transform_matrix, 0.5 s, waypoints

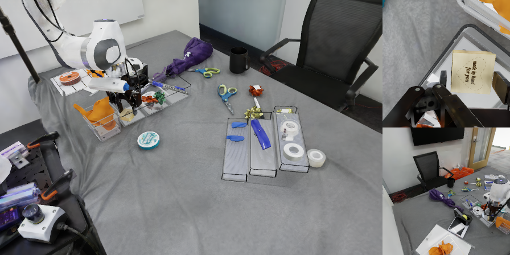R 474 69 29, -6 -7 -100, -58 82 -2, 61. Camera 265 -723 632, 39 62 -68, 81 -58 -6
matrix: -0.815 -0.576 -0.058 0.474 -0.572 0.817 -0.069 0.069 0.087 -0.023 -0.996 0.029; gripper: 0.061

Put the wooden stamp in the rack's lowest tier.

matrix: -0.831 -0.555 -0.040 0.473 -0.551 0.831 -0.071 0.072 0.072 -0.037 -0.997 0.026; gripper: 0.062
